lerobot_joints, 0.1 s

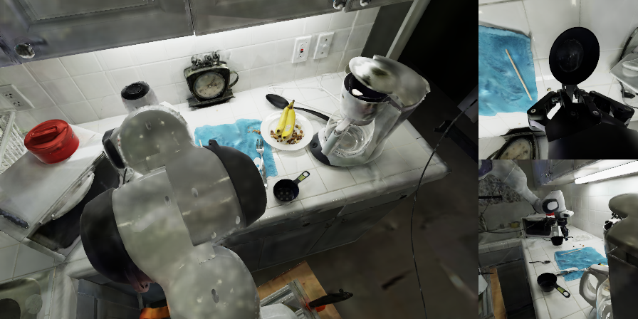R joints -6 17 4 -117 -5 143 21, 634 -28 56, 16 -3 -99, 31 95 2, 21. Camera 20 -25 817, 51 -24 -83, -46 -89 -2
{"j1.pos": -6.4, "j2.pos": 16.8, "j3.pos": 4.2, "j4.pos": -117.1, "j5.pos": -5.2, "j6.pos": 143.2, "j7.pos": 20.9, "grip.pos": 25}

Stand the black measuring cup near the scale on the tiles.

{"j1.pos": -5.2, "j2.pos": 20.1, "j3.pos": 3.2, "j4.pos": -115.2, "j5.pos": -7.4, "j6.pos": 144.6, "j7.pos": 24.1, "grip.pos": 0}
